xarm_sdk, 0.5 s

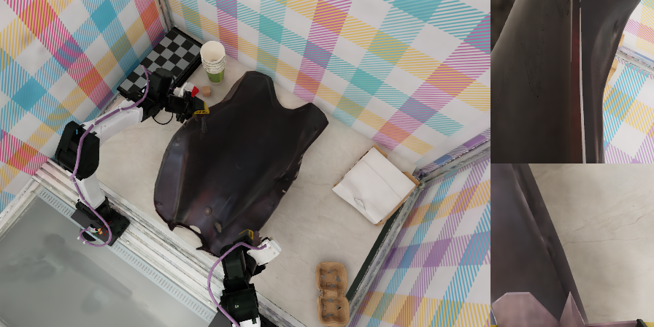R 206 -200 210, 72 11 -68, -20 -91 -36, 49. L 472 177 174, 45 -77 -45, 52 -18 83, 9. Camera 110 -223 1293, 24 16 -96, 55 -83 0
right.set_servo_cartesian([205.8, -199.9, 210.0, -152.1, -39.7, -31.1])
right.set_gripper_position(447)
left.set_servo_cartesian([471.7, 176.8, 173.7, 118.5, 18.5, 40.3])
left.set_gripper_position(83)

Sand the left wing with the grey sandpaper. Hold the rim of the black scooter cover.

right.set_servo_cartesian([262.4, -64.0, 223.1, -145.6, -37.6, -43.0])
right.set_gripper_position(63)
left.set_servo_cartesian([471.7, 176.9, 173.7, 118.5, 18.5, 40.3])
left.set_gripper_position(0)
